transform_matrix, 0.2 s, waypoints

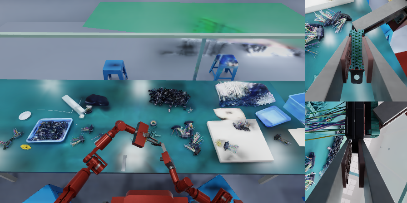R 478 -82 190, 96 28 -8, -1 32 95, 7. L 495 -30 212, -10 -80 -59, -98 19 -10, 12. Camera -60 -13 1259, 67 1 -74, 1 -100 0
right matrix: -0.292 -0.009 0.957 0.478 0.906 0.319 0.279 -0.082 -0.307 0.948 -0.085 0.190; gripper: 0.007
left matrix: -0.194 -0.976 -0.095 0.495 -0.566 0.191 -0.802 -0.030 0.802 -0.102 -0.589 0.212; gripper: 0.012

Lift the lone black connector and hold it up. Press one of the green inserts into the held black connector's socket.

right matrix: -0.292 -0.013 0.956 0.478 0.908 0.310 0.281 -0.082 -0.300 0.951 -0.079 0.193; gripper: 0.000
left matrix: -0.179 -0.977 -0.117 0.497 -0.571 0.200 -0.796 -0.031 0.801 -0.075 -0.593 0.212; gripper: 0.000
